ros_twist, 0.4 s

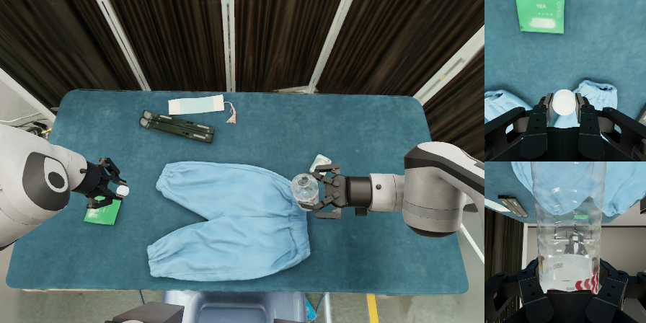R 447 -157 206, -1 96 -29, -100 -2 -2, 59. L 401 332 155, 5 -28 -96, 100 4 4, 27. Camera 252 -17 865, 36 3 -93, 12 -99 1

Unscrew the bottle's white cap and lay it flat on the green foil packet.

right_twist: {linear: {x: -0.051, y: -0.228, z: 0.002}, angular: {x: 0.46, y: 0.04, z: -0.17}}
right_gripper: {position: 0.020}
left_twist: {linear: {x: -0.054, y: 0.145, z: -0.141}, angular: {x: 0.40, y: 0.08, z: 0.00}}
left_gripper: {position: 0.000}
